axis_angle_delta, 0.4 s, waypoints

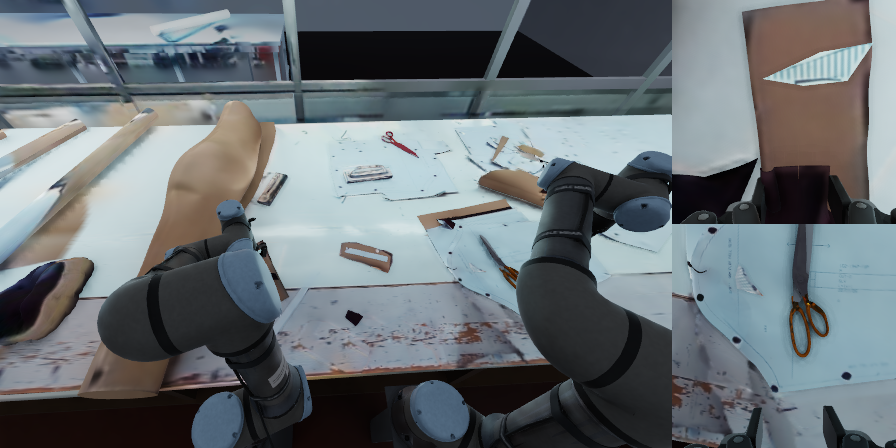R 372 -721 302, 0 0 -100, 21 -98 0, 45. L 504 279 68, 0 0 -100, 39 -92 0, 46. Camera -57 -1 961, 64 -4 -77, -6 -100 1

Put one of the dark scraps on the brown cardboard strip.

right position: 0.0 0.0 0.0
left position: 2.8 1.3 -4.8; rotation: 0.44 -0.83 0.34 0.1; gripper: 3.6
